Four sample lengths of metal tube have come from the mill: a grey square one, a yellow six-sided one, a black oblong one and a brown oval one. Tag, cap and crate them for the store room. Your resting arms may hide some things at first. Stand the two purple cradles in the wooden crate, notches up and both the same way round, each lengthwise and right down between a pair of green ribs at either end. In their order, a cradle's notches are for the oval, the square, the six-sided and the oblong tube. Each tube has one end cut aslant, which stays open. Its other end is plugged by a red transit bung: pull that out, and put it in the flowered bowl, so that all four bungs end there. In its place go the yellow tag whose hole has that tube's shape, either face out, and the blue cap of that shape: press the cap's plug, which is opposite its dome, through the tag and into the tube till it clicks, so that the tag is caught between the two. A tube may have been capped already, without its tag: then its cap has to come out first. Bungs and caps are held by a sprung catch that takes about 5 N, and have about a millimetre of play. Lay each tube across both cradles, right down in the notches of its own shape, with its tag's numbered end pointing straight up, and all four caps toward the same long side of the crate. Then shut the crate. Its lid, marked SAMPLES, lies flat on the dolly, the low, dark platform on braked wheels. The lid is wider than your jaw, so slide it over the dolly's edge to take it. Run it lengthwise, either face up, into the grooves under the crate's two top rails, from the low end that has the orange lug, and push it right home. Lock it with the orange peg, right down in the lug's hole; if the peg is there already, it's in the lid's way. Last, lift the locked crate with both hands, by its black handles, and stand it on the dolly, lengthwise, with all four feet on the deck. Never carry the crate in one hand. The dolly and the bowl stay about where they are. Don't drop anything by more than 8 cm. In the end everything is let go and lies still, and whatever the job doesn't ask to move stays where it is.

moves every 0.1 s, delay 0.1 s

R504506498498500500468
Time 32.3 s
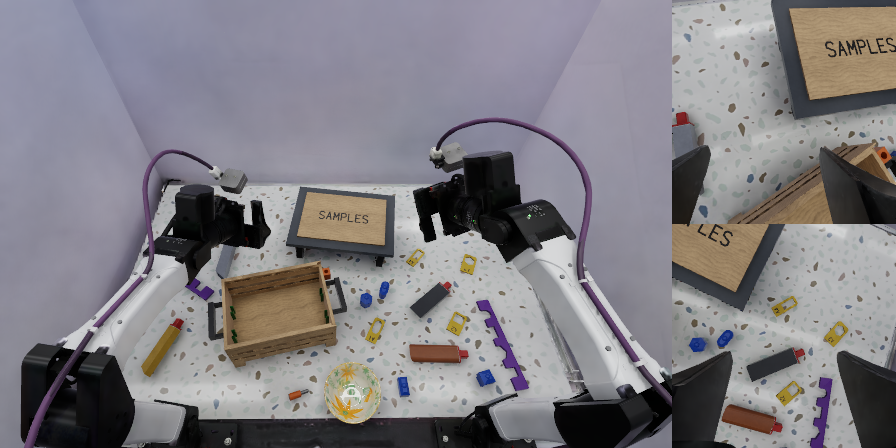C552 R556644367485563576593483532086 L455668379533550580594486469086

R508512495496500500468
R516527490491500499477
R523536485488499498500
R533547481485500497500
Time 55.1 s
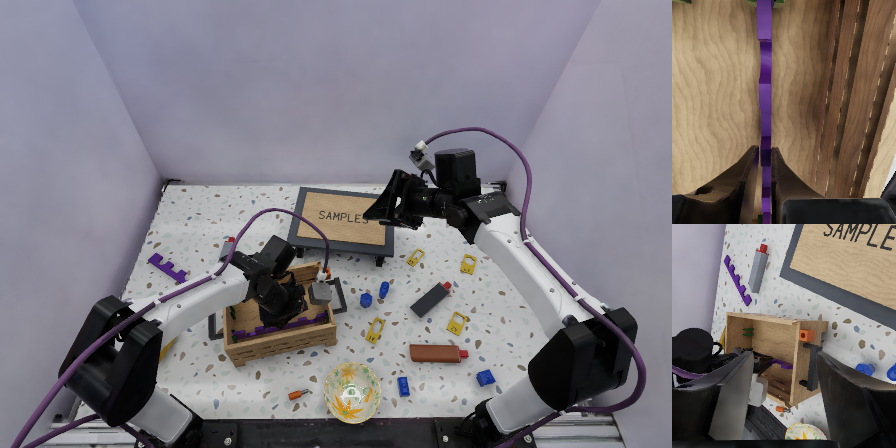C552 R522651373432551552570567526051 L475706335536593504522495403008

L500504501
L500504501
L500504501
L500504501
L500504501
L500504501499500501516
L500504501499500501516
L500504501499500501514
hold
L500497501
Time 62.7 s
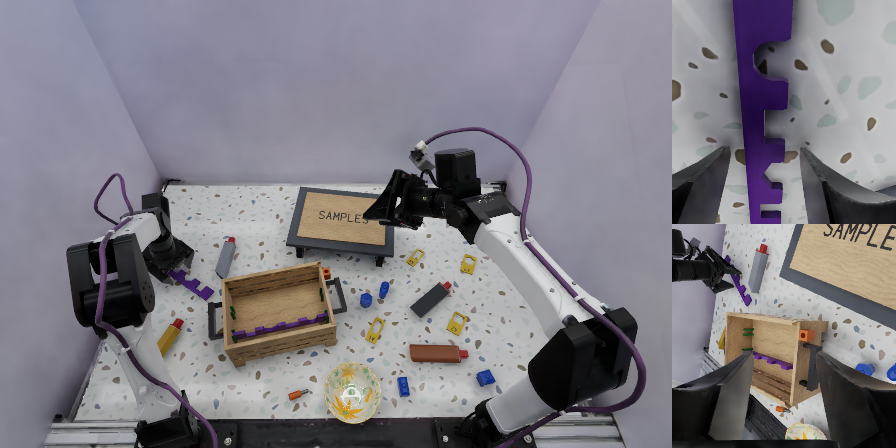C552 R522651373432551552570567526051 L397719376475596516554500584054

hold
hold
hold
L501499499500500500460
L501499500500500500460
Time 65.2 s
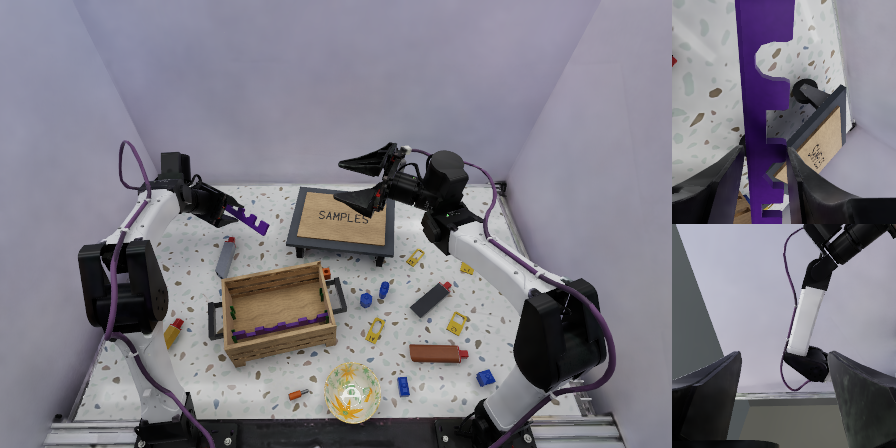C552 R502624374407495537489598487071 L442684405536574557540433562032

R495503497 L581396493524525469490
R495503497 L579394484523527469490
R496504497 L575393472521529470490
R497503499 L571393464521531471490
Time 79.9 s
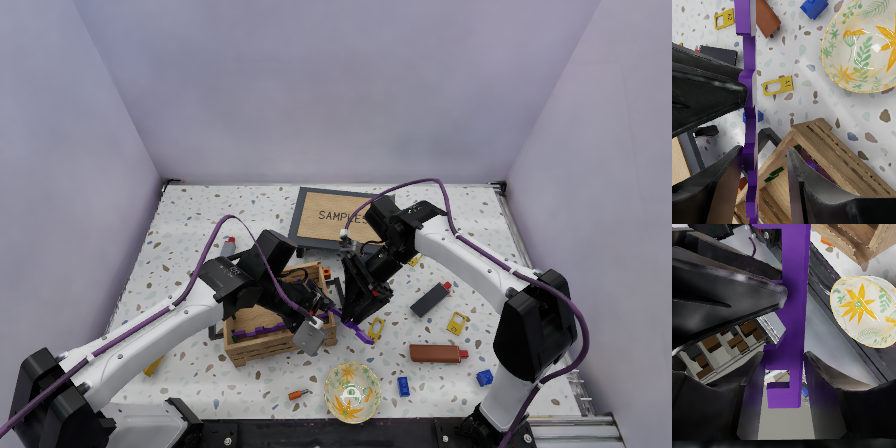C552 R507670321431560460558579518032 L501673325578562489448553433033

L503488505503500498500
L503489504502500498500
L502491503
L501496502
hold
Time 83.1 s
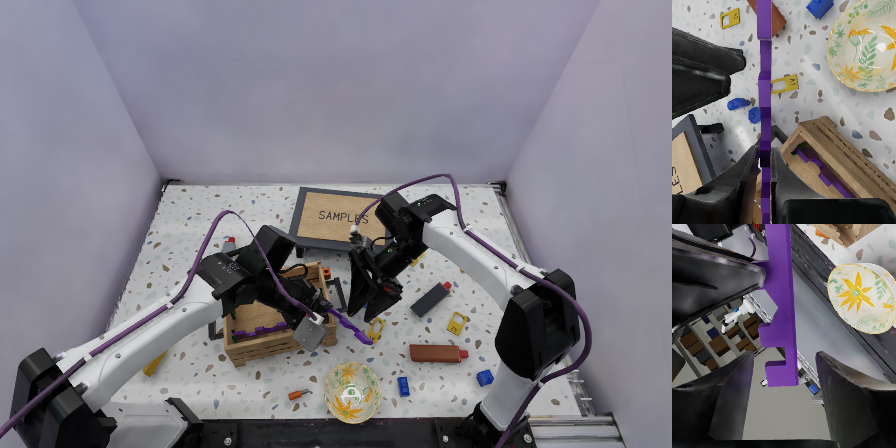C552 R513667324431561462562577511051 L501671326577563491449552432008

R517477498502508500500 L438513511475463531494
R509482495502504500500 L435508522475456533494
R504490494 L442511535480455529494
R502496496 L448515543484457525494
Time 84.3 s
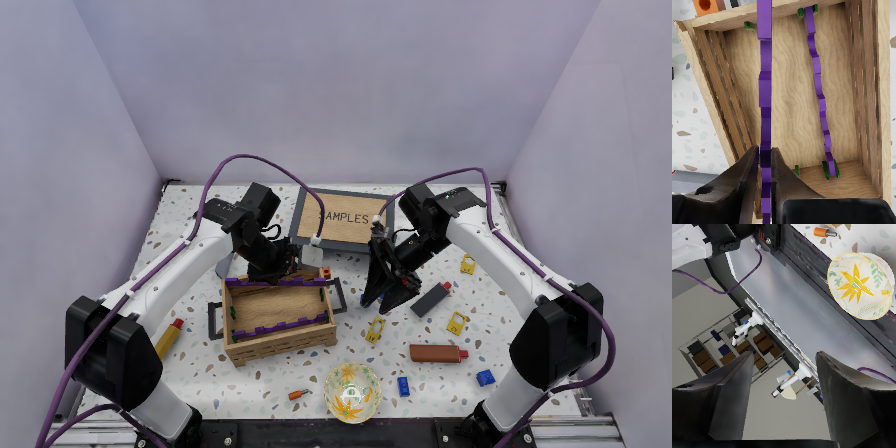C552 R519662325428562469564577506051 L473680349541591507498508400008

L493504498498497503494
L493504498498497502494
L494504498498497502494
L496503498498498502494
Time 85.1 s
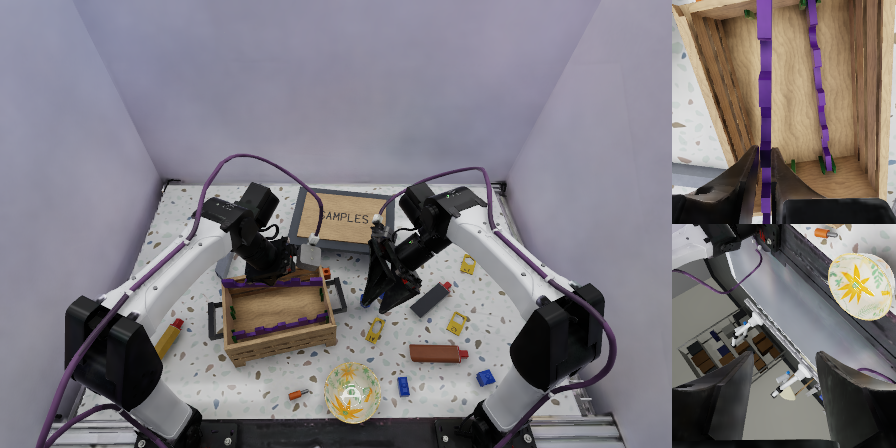C552 R519661325428562469564577507051 L471681349539592506502506400008

L501502499
L501502499
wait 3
L500503500
L501506500499501500494
L502513503
L503520505
L504525506500500499494
L505525508501498498494
L505519509502498497494
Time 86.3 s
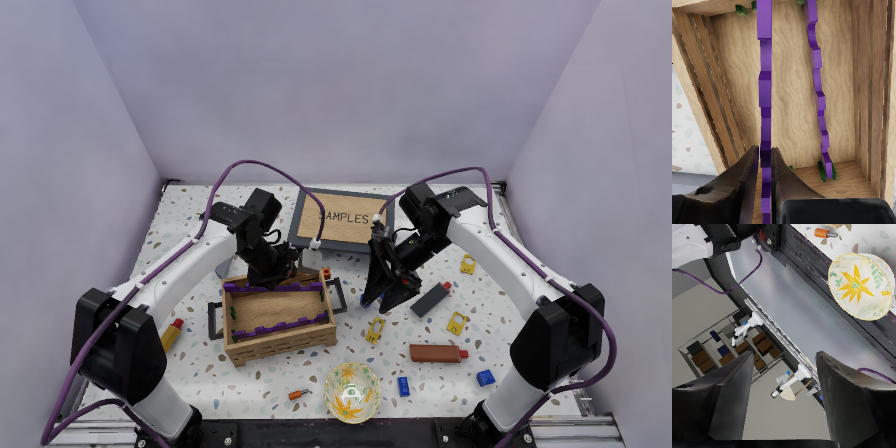C552 R519661325428562469564577507051 L471687348538593503502503400008

L505515508502495498494
L505512506501493498494
L503511503500491498494
L502510502500491499494
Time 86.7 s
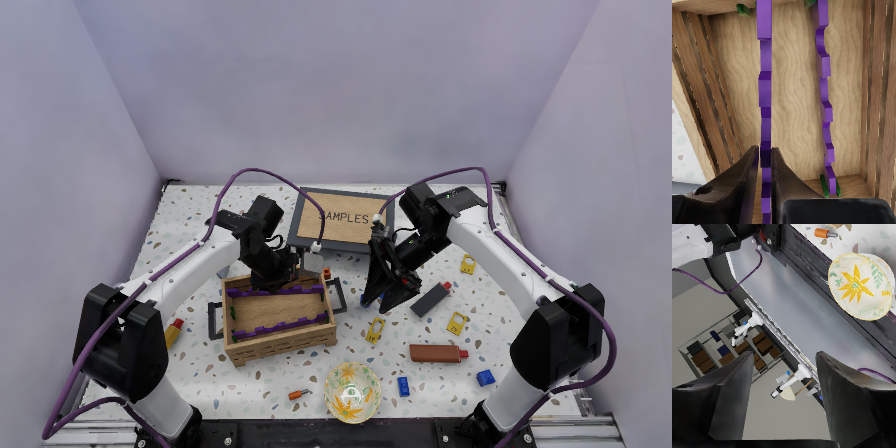C552 R519661325428562469564577507051 L471692349538592505506502400008

L501507502501493499494
L501506502501492499494
L501505501501491499494
L501504501501491499494
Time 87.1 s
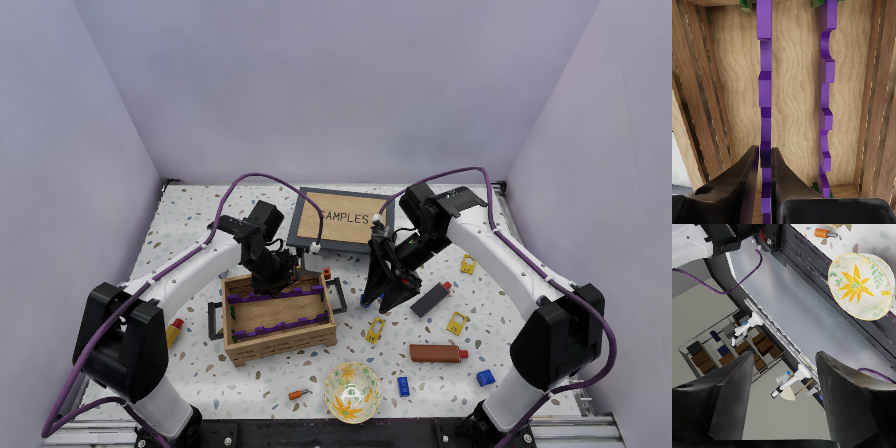C552 R519661325428562469564577507051 L471695349537593505514500401008

L501501501502493499494
L502498501502495499494
L501497501502497499494
L501496500
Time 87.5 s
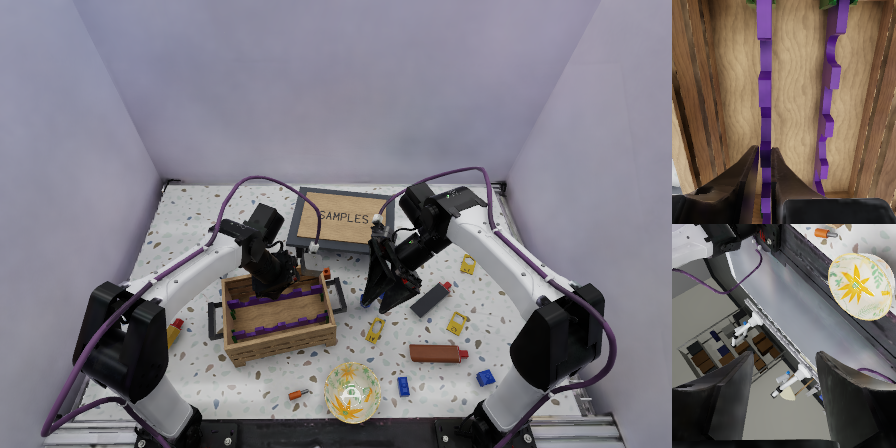C552 R519661325428562469564577507051 L471697349537593507520499402008

L501496500
L502496500
L501495500
L501495500
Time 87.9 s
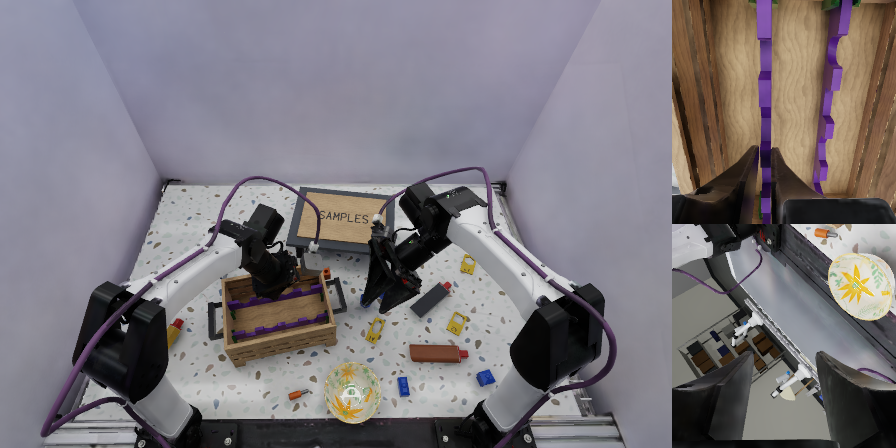C552 R519661325428562469564577507051 L471697349537593507522499402008

L501495500
L501497500
hold
hold
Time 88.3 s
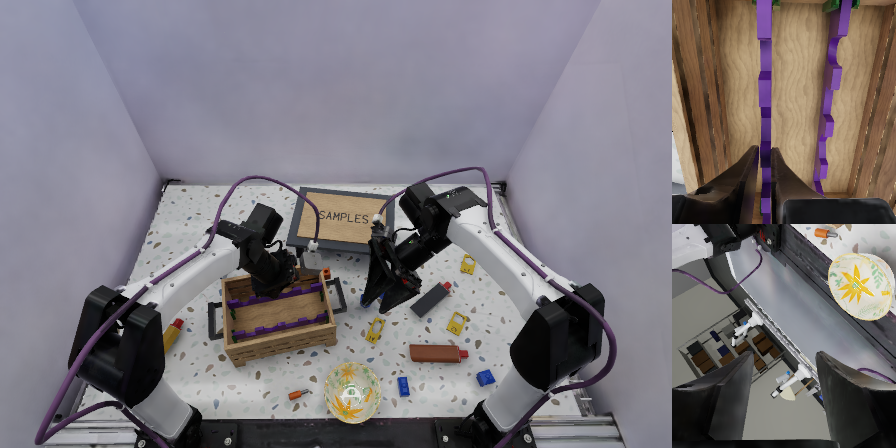C552 R519661325428562469564577507051 L471696349538592509522501402008

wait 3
L500502501
L500502501
L500505502
L499508502499500500494
L499513503498499501494
L499516503497499501494
L499520504496499502494
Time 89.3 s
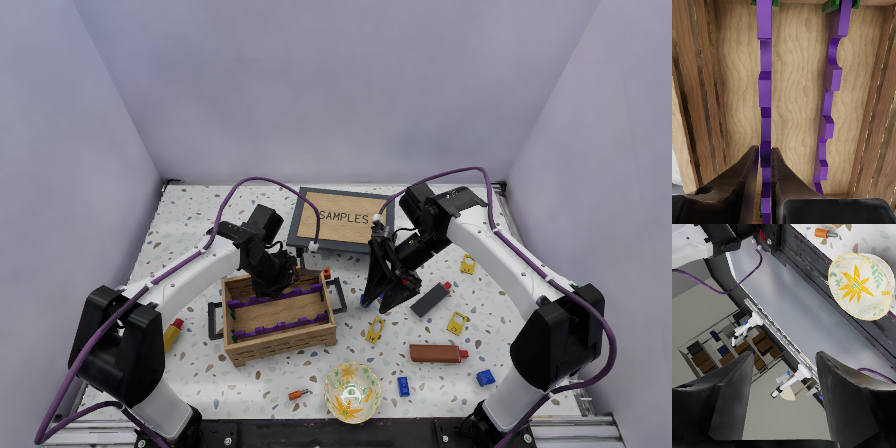C552 R519661325428562469564577507051 L471697349538592509522501402008

L499524503495499502494
L499520502496499502494
L498518502496499501494
L498515502497499501494
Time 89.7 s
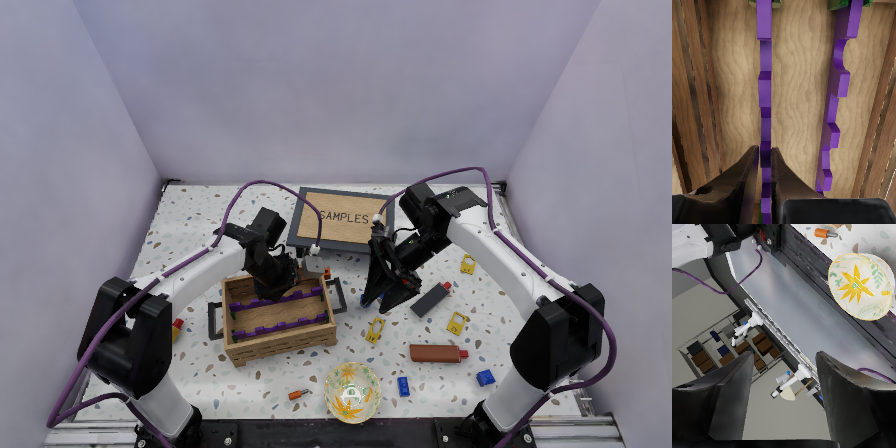C552 R519661325428562469564577507051 L471701349536593507522498402008

L498516502496499501494
L498515502497499501494
L498515502496499501494
L498515501496499501494
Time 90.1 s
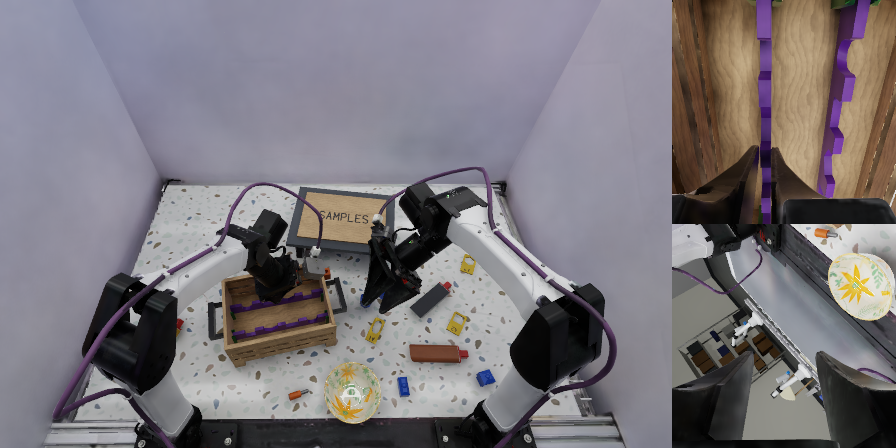C552 R519661325428562469564577507051 L471703349536593505522497402008

L498514501496499501494
L498513501497499501494
L498511501497499501494
L498510501
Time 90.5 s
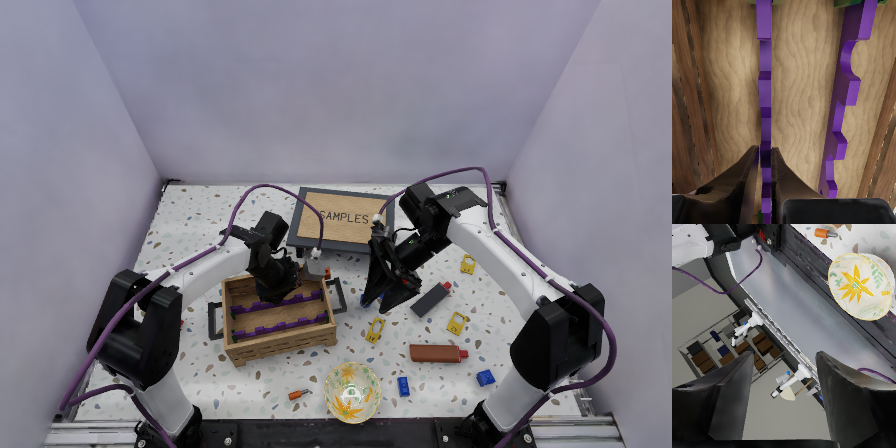C552 R519661325428562469564577507051 L471705349535594504522496403008

L498509501
L498509501
L498508501
L498508501
L498508501
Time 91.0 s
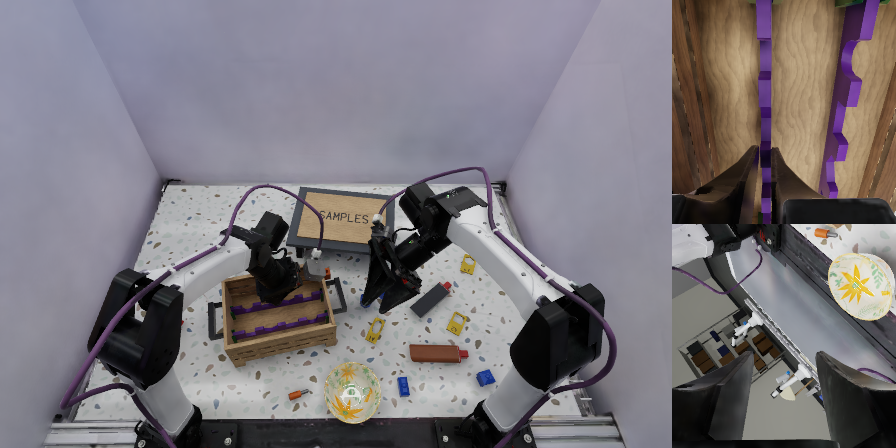C552 R519661325428562469564577507051 L471706349535594503522495403008

L498507500
L499504500
L499504500
L499504500499500500516
L499504500499500500516
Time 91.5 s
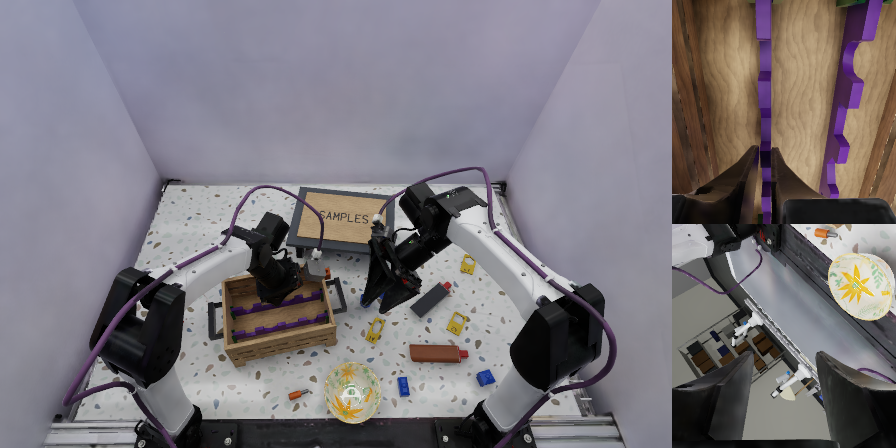C552 R519661325428562469564577507051 L471707349535594503522495403008

L499504500499500500514
hold
L499497500
L499497499
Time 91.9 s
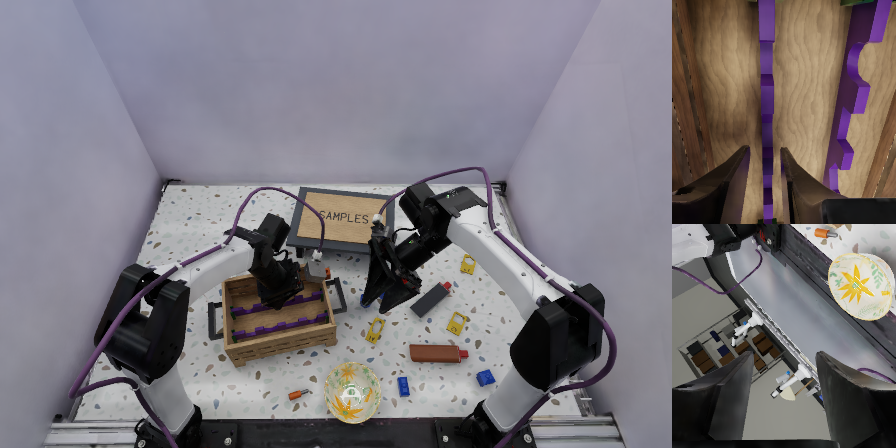C552 R519661325428562469564577507051 L471709349534594502522494403023

L499497499
L499493498
L499489497500500500500
L499479494498500500500
L498469492497500501500
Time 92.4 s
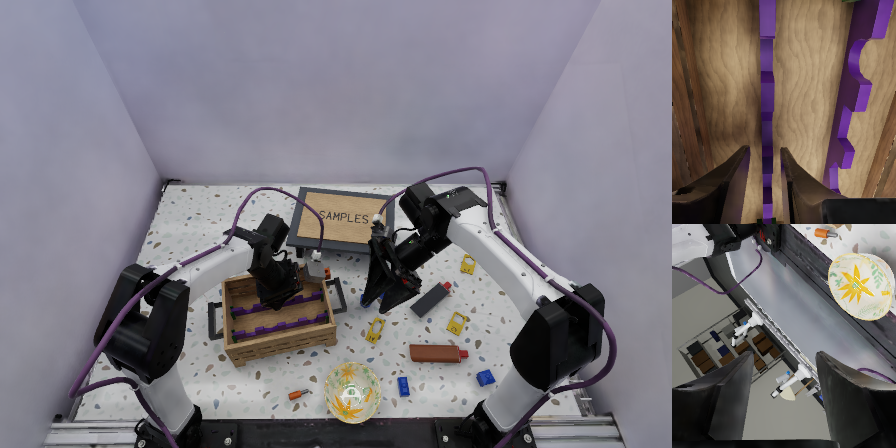C552 R519661325428562469564577507051 L470709349534594501523493403023

L500450498500498500500
L503434505503496499500
L509421521510490496528
L512415533515484494528
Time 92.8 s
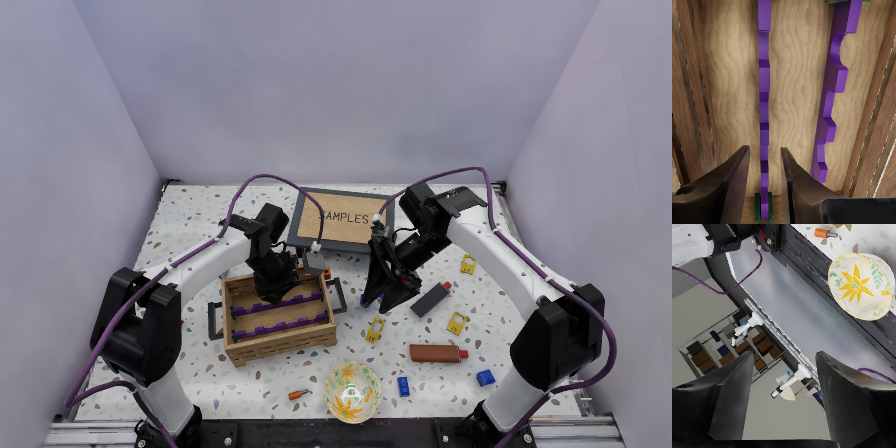C552 R519661325428562469564577507051 L471698350534594501524493403026

L509420541516477493520
L505427544515472493500
L492448548512466494500
L481467553508462495500
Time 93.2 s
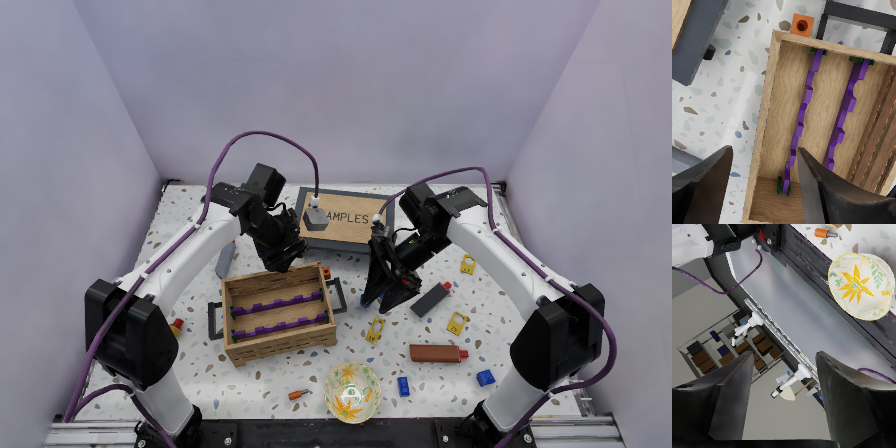C552 R519661325428562469564577507051 L475675363539589524542506409050

L463503554501457497500
L452528557496453499500
L441546551493452500500
L435553546492451501500
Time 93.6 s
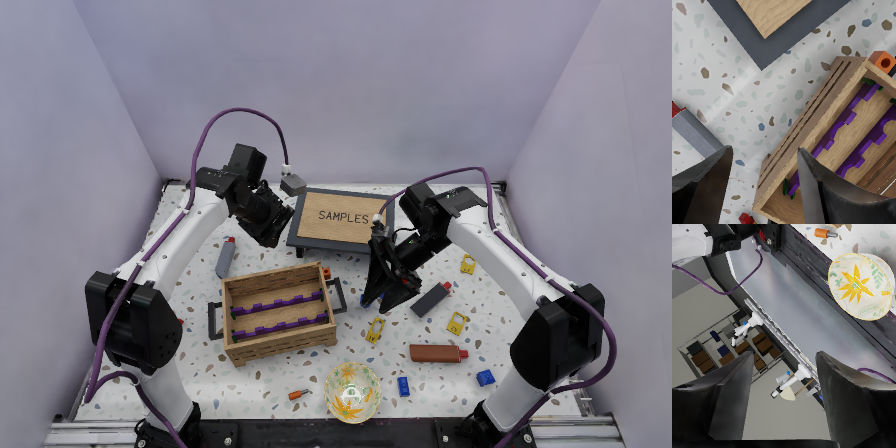C552 R519661325428562469564577507051 L463675377529588537574504433050

L432556535492455502500
L431558526491458503500
L439554515491465503500
L446548509491472503500
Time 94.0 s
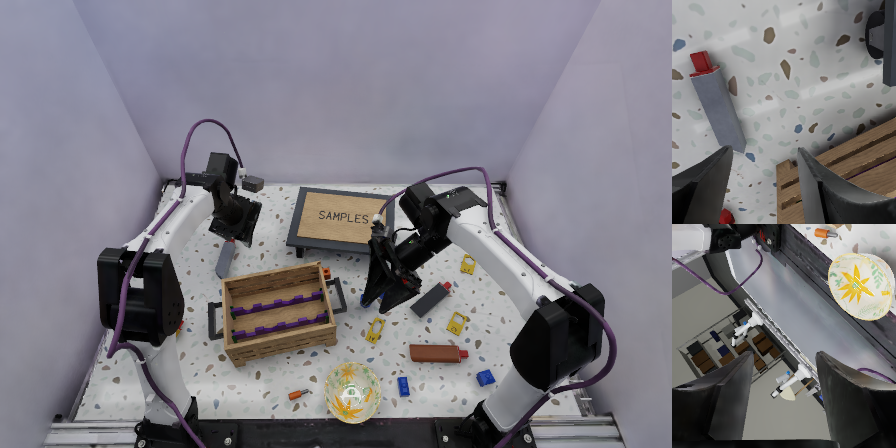C552 R519661325428562469564577507051 L442693385511593534596499471050

L462536504494481503500
L473526502496487503500
L486515502498493502500
L493508504500496502500
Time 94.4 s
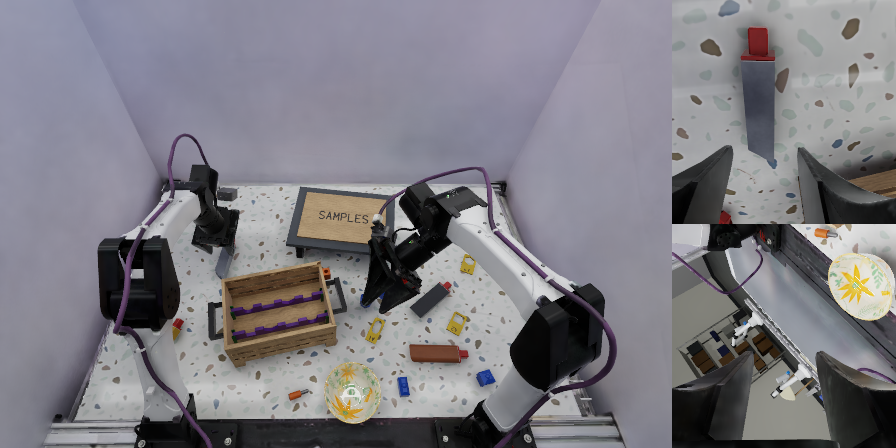C552 R519661325428562469564577507051 L429704385504596527600499491050

L497505504500498502500
L499504504
L499504504
L499504504
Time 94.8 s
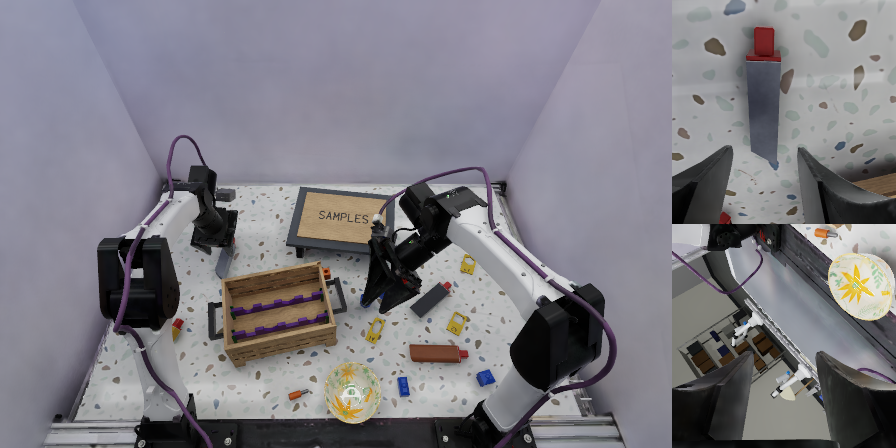C552 R519661325428562469564577507051 L428705385504596527600498492050

L498503504
L498500504
L499497504
L500496504
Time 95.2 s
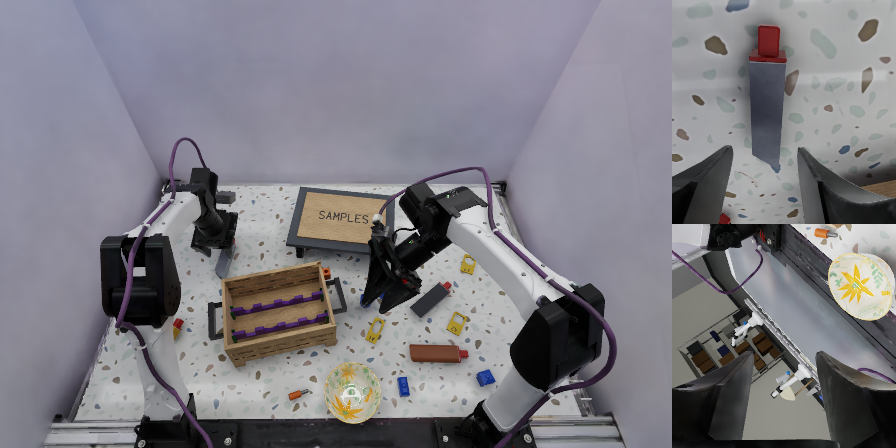C552 R519661325428562469564577507051 L428707385502597526600500493050

L500496504
L501496503
L501496503
L501497502
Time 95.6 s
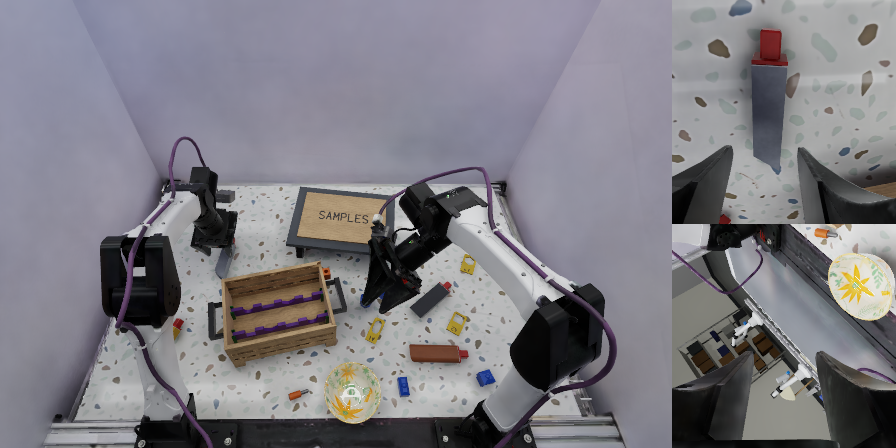C552 R519661325428562469564577507051 L427706385502596527600500493050

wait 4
L501504500
L502508501498500500500
L503516502497501500500
L503523504495501500500
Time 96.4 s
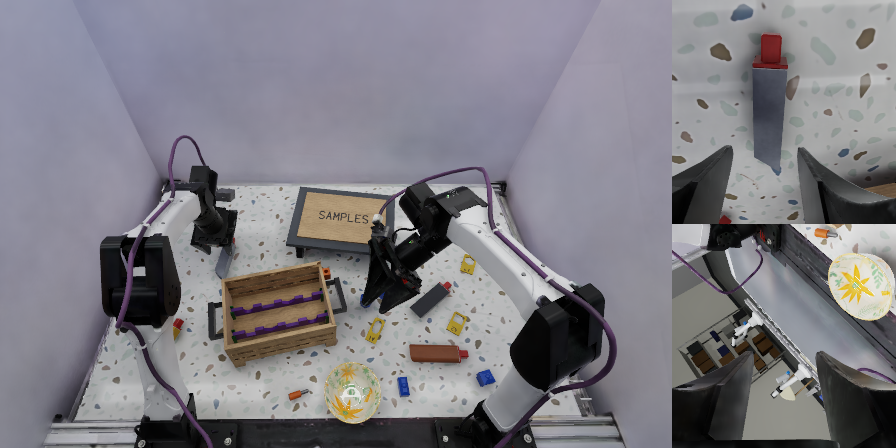C552 R519661325428562469564577507051 L427706386502596527600500493050

L504523502495501500500
L504521502496501500500
L504515502497501500500
L503512503
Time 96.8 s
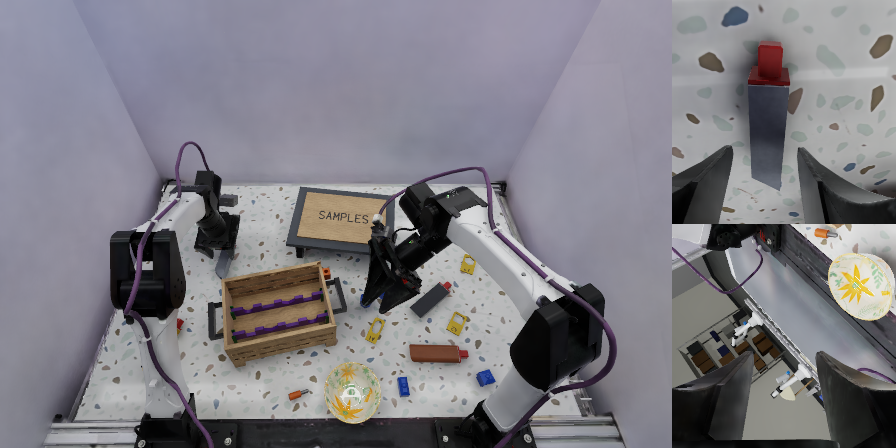C552 R519661325428562469564577507051 L428713387502597522600500493050

L503511504498501500500
L503511502
L503512502
L503512500497501500500
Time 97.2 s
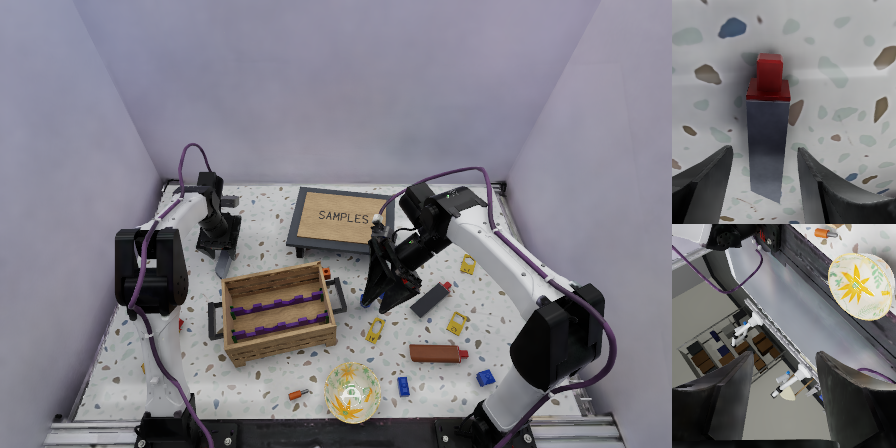C552 R519661325428562469564577507051 L428715388502598521600500493050

L503510500
L503508500
L503505498
L503503498
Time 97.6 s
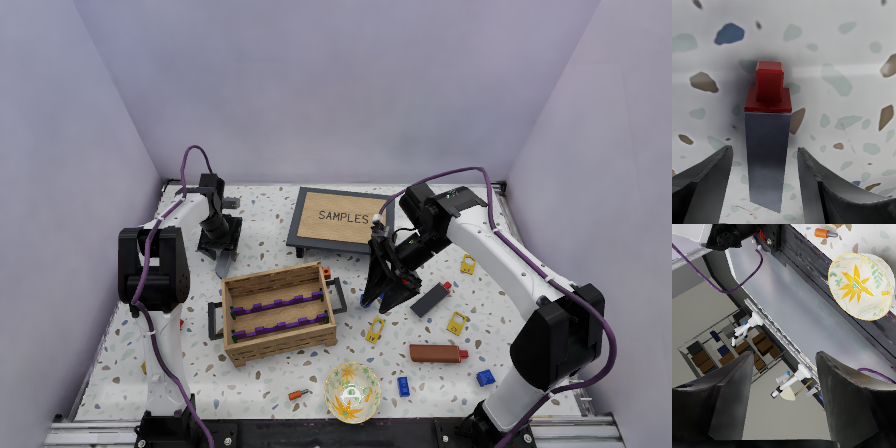C552 R519661325428562469564577507051 L428717389502598520600500493050

L503503498
L503503498
L502503498
L501502498
hold
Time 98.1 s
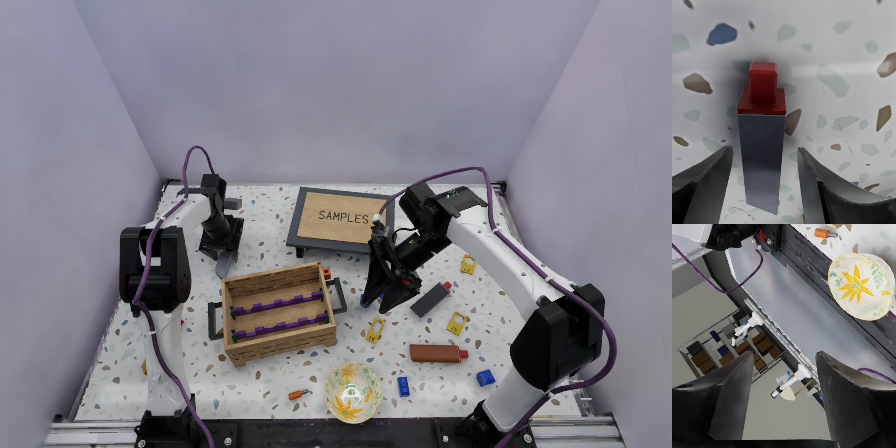C552 R519661325428562469564577507051 L428718389502598520600499493050

hold
hold
L500500499500500500460
L500500499500500500460
L500500499500500500462
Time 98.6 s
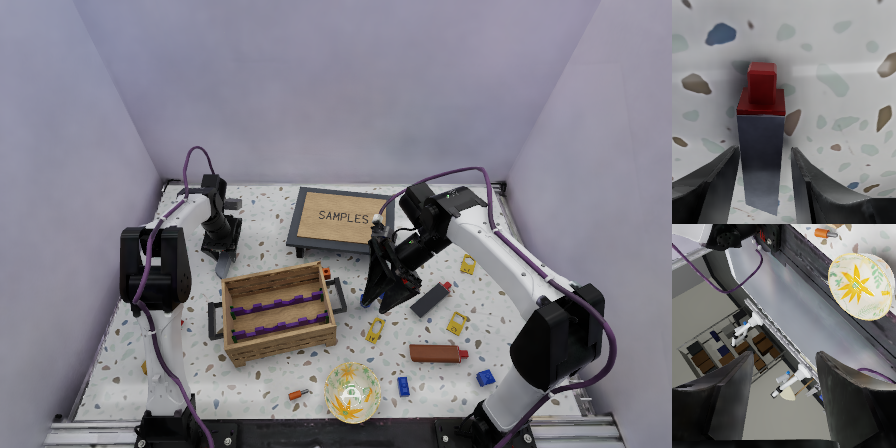C552 R519661325428562469564577507051 L428718389502598519600499492034

L500500499500500500474
L499500499500500500474
L500500499500500500474
R501501509503504499490 L500497498499500500490
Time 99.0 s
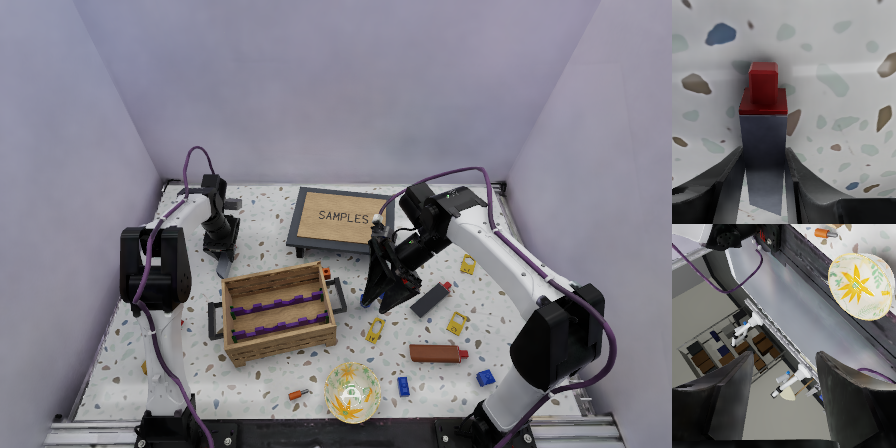C552 R519661325428562469564577507051 L428718389502598519600500492028

R501502518506507498490 L500494496
R503502541513516495492 L503485495498501499490
R505502561521523493500 L506477494497502497490
R510494586530532493500 L522462496499507491490
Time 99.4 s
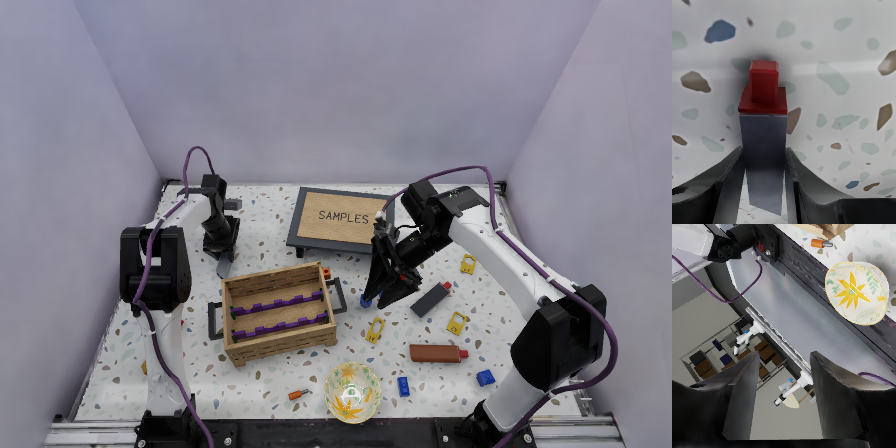C552 R519662329428565476566575504042 L428718388502598518600499492028

R513484603537539493500 L537451501502512484490
R519475611541542493500 L558439507508519476490
R524468614544544493500 L573428510512524470490
R525468600539540494500 L580418513517526468490
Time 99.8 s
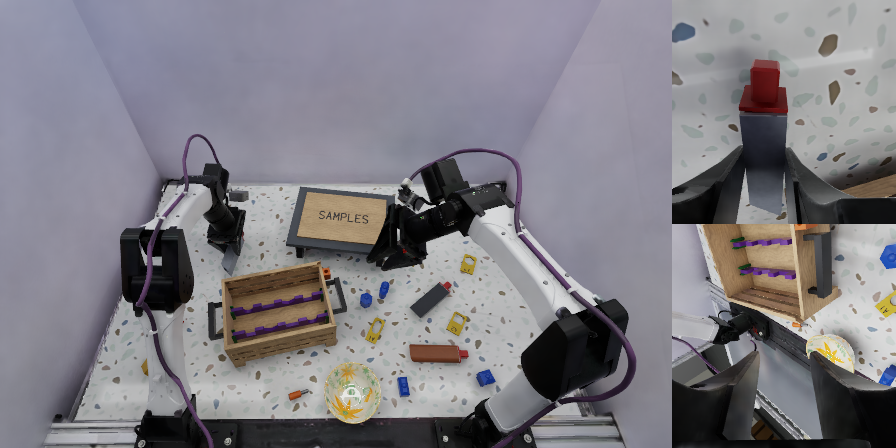C552 R523660353433571519573568502041 L437708389515597518598488484028

R525470587534536495500 L582408514521526467490
R519479565526528497500 L582410509523525469490
R514488548519521497500 L581413503522524470490
R509496532513514498500 L587422501524525472490
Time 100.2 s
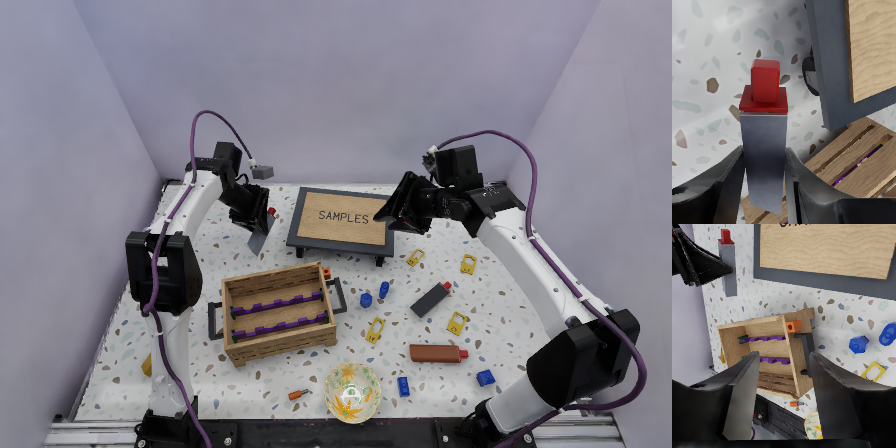C552 R529654374448564556577564498041 L459691394544586525586468460028

R505498522509509499500 L592426505528526471490
R503498516507506500500 L598434500528527471490
R502497512506504500500 L600438493527528470490
R501497511506504500500 L594449477521527472490
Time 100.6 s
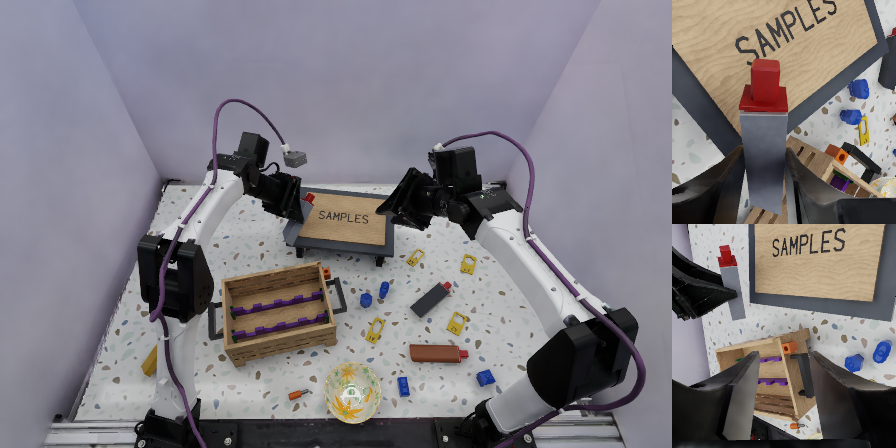C552 R530654378453562563577563495041 L486679394567570526566460436028

R501497510505503500500 L587458464515527475490
R501497510505503500500 L570465460510523480490
R501496509505503500500 L557466460508520483490
R501497508505502500500 L538468468506514487490
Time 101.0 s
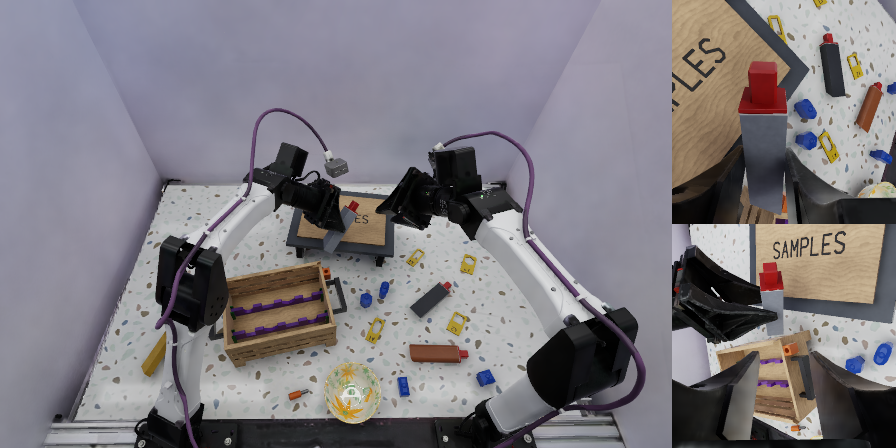C552 R530654378453561564577564495041 L511677385582556513542457420028

R500497506504502500500 L525470475505510489490
R500496504503501500500 L513469485505507490490
R499495502 L507469491505505491490
R499496500 L504468494505504491490
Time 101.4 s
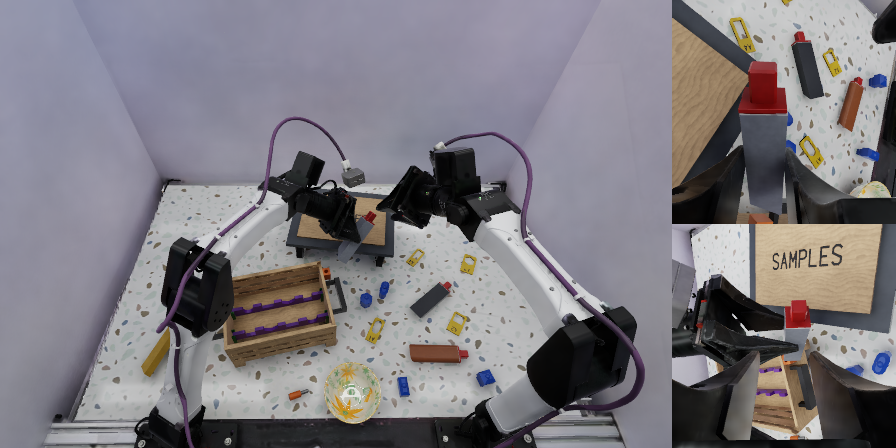C552 R531654380455560567577564495041 L519678379584553507535456417028

R499498498 L504469494505504492490
R499498498 L504469494505503492490
R499499498 L503469494505503492490
L503471495505503493490
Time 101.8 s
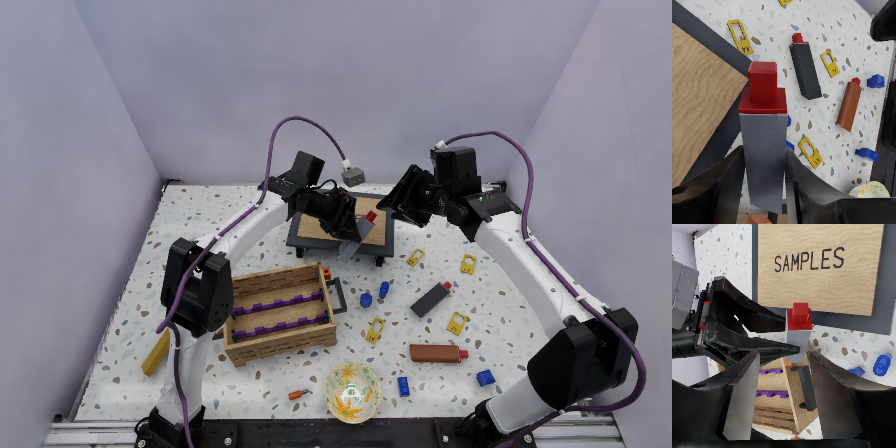C552 R531653380455559567577564496041 L519676378585552506533456417028

L503478497504503494490
L502491499502502497490
L501503501
L499508502
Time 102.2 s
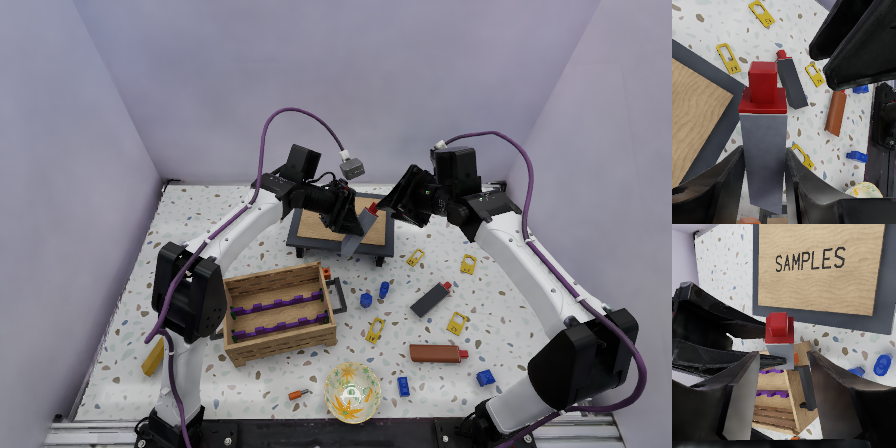C552 R531653380455559567577564496041 L520668377589546506528458413028

L499508502
L499508502
L499508502
L499508502
L499507502
L499507502
L499507502
L499507502
L499506502
L499504501
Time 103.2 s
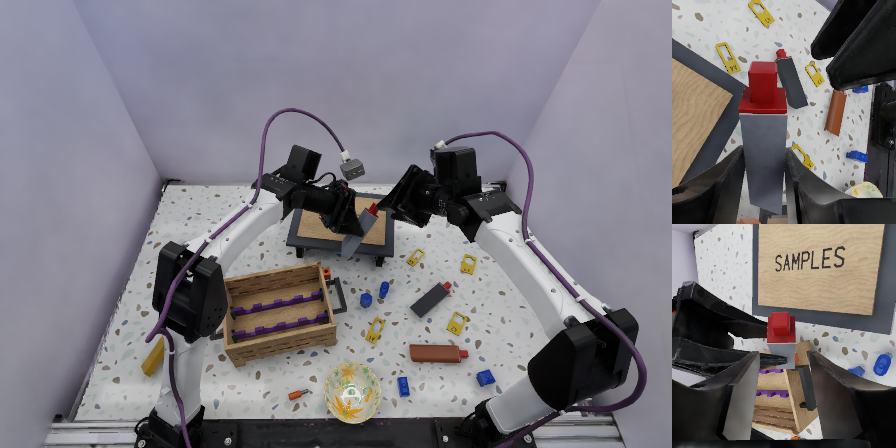C552 R531653380455559567577564496041 L520669377589546506528458414028

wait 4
R498502503
R497504505499499500500
R493509509498499499500
R491512512497499499500
